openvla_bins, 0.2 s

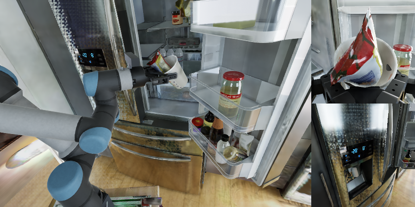R 53 -121 581, 92 -21 33, 39 47 -79, 80. Camera 705, -11 -83 -55

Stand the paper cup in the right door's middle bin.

151 108 123 129 132 127 240
